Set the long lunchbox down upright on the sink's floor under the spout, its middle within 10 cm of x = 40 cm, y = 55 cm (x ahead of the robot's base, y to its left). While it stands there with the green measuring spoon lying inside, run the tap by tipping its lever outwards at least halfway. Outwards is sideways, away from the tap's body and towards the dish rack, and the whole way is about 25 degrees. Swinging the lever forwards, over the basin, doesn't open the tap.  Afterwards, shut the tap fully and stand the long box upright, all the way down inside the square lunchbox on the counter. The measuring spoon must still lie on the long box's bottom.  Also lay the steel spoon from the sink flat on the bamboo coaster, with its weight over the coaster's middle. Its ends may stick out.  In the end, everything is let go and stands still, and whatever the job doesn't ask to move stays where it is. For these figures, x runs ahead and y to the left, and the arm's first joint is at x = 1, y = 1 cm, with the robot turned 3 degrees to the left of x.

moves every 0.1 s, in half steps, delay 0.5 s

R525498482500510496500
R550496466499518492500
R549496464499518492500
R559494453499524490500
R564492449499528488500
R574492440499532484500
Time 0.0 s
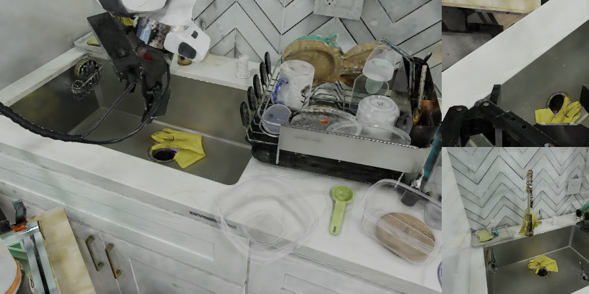C540 R459606407464593509450473582088e397512323

R577490436499534484500
R577490434499534484500
R575490434499534484500
R550492452497526488500
R550492452497526488500
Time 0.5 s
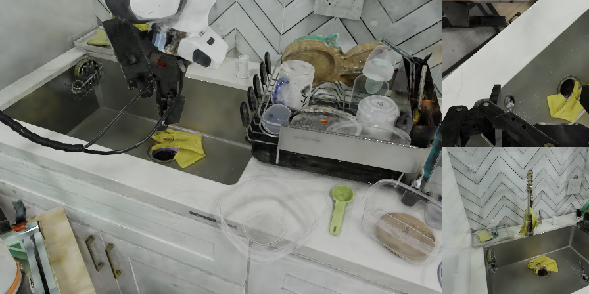C540 R469605401468594513460474588088e397512323

R556492452497528486500
R570492442497532484500
R553492454497524488500
R554494452497526488500
R562494451495528488500
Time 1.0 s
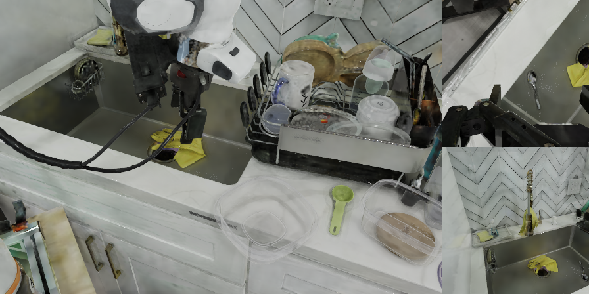C540 R483604390478596519475476594088e395512322

R574494446495532486500
R557496458495524490500
R561498459495524490500
R571498458495528490500
R587498451493532488500
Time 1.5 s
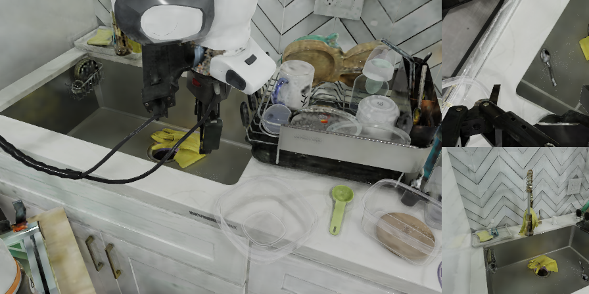C540 R494603383487597521488477597088e395512323

R567496463495524492500
R573496462493524492500
R581496462493528492500
R593496455493532490500
R573498464493524492500
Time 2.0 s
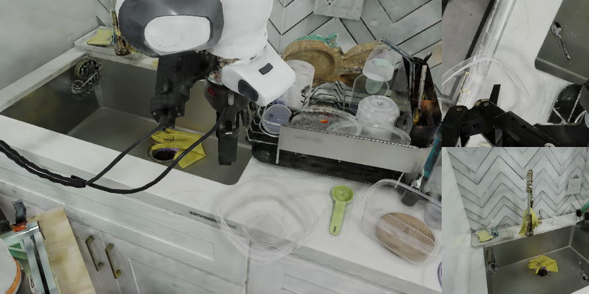C540 R505603375498598521502479598088e396512324

R575500464493524492500
R581500462493528492500
R593498457491532491500
R574498466494524494500
R578500466494524494500
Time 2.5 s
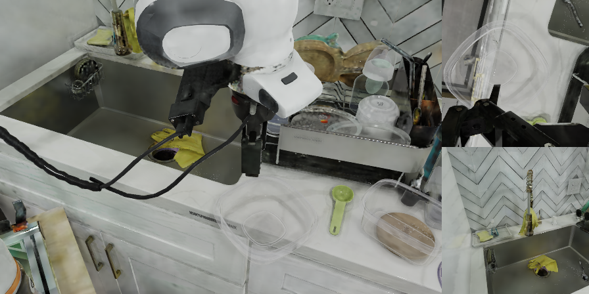C540 R518603368507598519516480597088e400511326

R586500465493528492500
R597502458491532491500
R578502468492524495500
R580504468492524495500
R588502467491528493500
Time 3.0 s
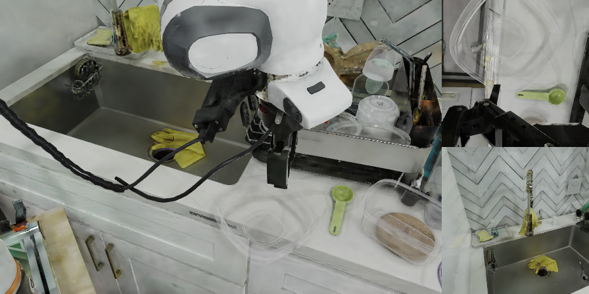C540 R530603362514598516529481594088e407511328

R599502462491532491500
R578502472494524494500
R578504472494524494500
R576504472494524494500
R576502472491524493500
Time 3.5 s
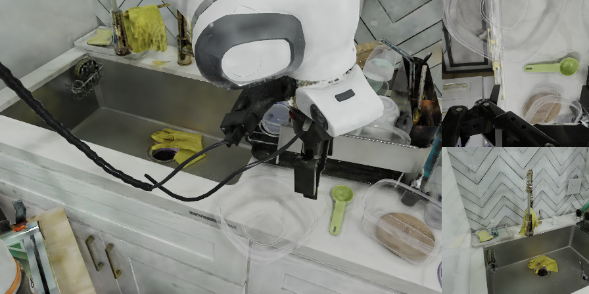C540 R543604356521597510543482589088e415511331

R570502473494520494500
R555502480494516496500
R549500480496514496500
R545498483496512496500
R541498483496512496500
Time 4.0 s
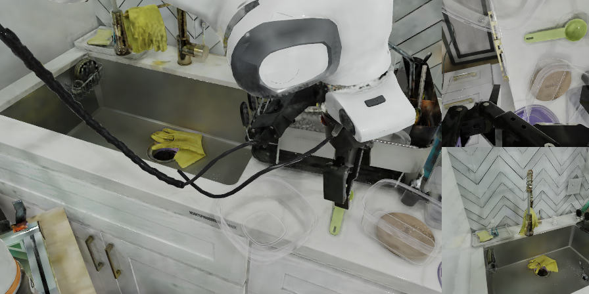C540 R556604351526596503555483582088e423513333

R537498483496510496500
R535500485496510496500
R535500485496510496500
R533500485496510496500
R531500486496508498500
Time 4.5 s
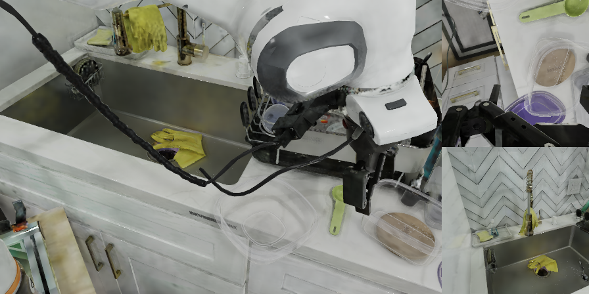C540 R563605348528596499561483578088e429514334

R525500488496506498500
R519500490
R515498491
R513498491
R513498491
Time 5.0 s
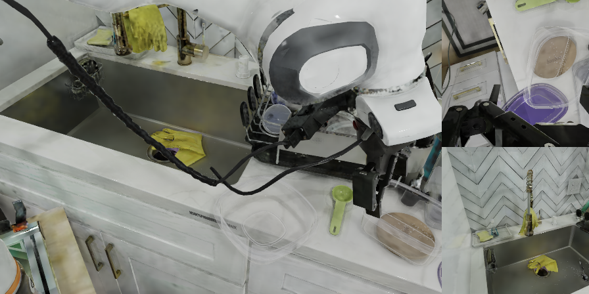C540 R567605347530595497564483575088e432515334

R512498493
R508500495
hold
hold
hold
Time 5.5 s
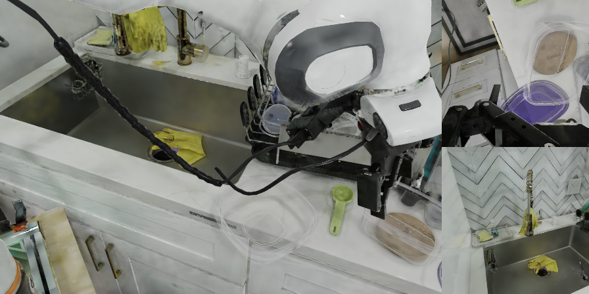C540 R569605346530595495565483574088e433516335

R496500500
R496500500
R496500500
R496500500
R496500500
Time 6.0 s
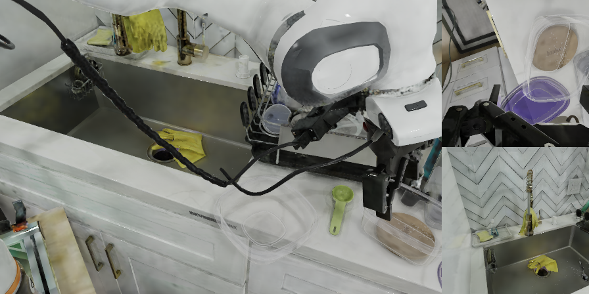C540 R570605346531595494565483574088e435516335

R496500500
R496500500
R500522498500500500475
R506546496502500500475
R510568495502500500462
R516576495502500498471
R516570497502500498480
R516558499502500496488
R514544499
R512534499
R510528499
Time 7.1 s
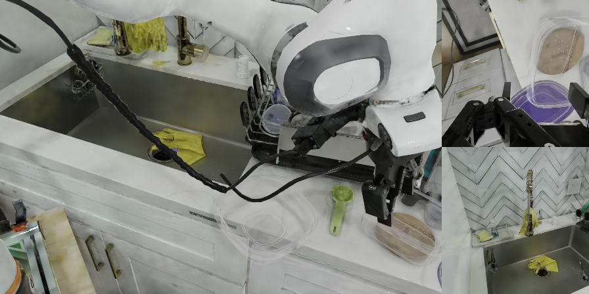C540 R571610345529595494566485574062e437517335

R508520499
R508520499
R508520499
R508522499
R508522499
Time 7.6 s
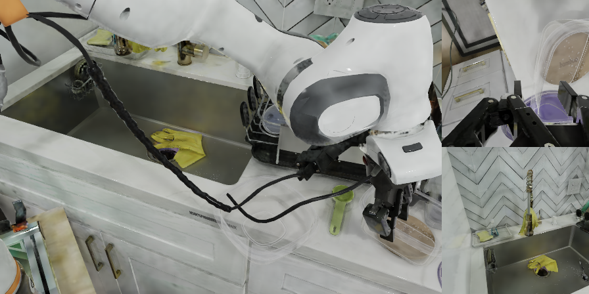C540 R573620344529596493566485574046e442519336

R506516500
R506510502
R504506502
R504504502
R504504502504500496460
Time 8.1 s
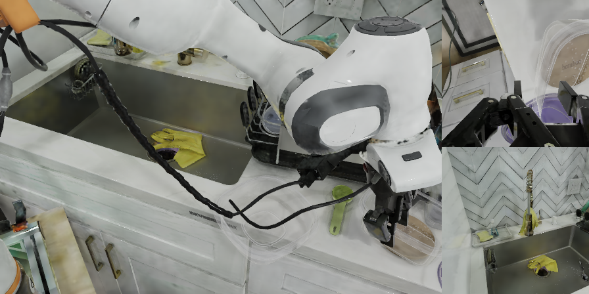C540 R574623344529596493566485574046e444520337

R504504502504500496460
R502504502504500498460
R498504502504500500465
R498502502502500500474
R498502502502500500483
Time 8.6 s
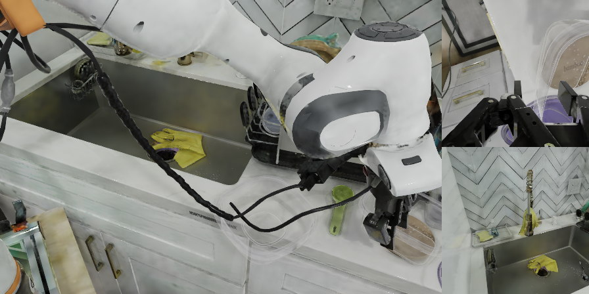C540 R574624344529595493566485574045e445521337

R498500502500498500488
R496500502500498500488
R496500502500498500488
hold
hold
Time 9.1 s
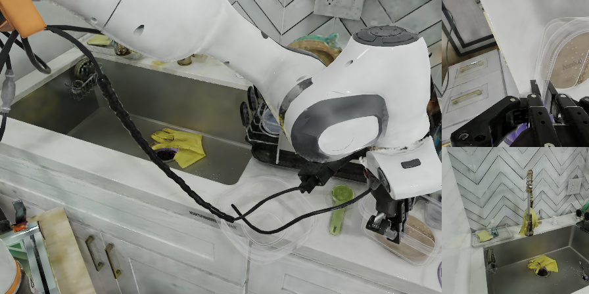C540 R575625344530595494566483573012e445521337

hold
hold
R496500502
R496500500
hold
hold
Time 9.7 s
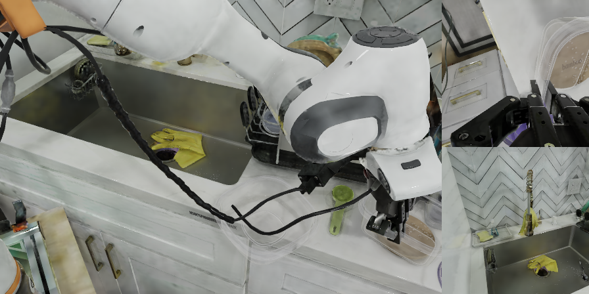C540 R575625344531595494566483573012e445521337

hold
R496466500
R498432500
R474396506500494502490
R451370510500488502490
R427388516500480502490
R409420519500476502490
R397456522500474502490
R417478514498480502490
R417484516498480500490
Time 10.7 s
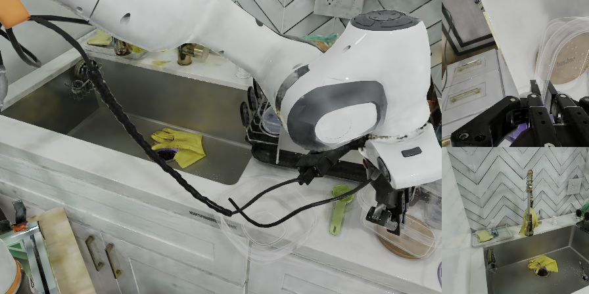C540 R573618345531595495564483575012e441519336

R415482519498478500490
R409480521500474498490
R427478518500480498490
R425474516500480496490
R421474518500478496490
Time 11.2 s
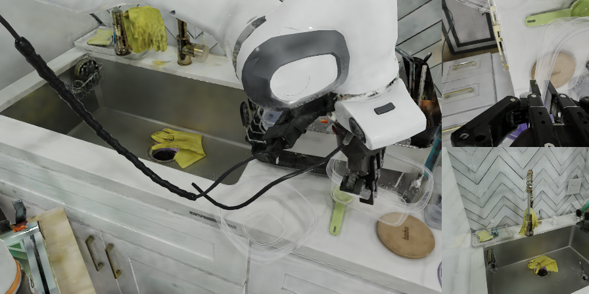C540 R559606349530595500553483583012e425513333

R413474521500474496490
R429474517500480496490
R427474518500480496490
R421474520500478496490
R411474523500474498490
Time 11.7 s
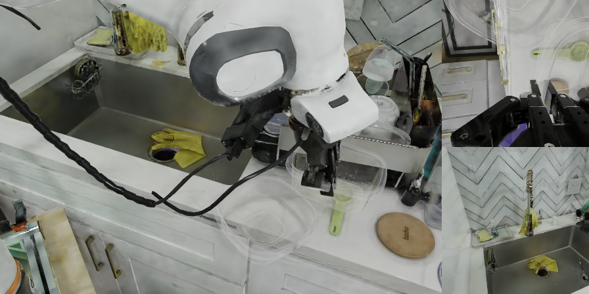C540 R544606353529596504540484590012e412511330

R427474518500480498490
R425472520500478498490
R424472524500476498490
R414474531500474498490
R432474523500480498490
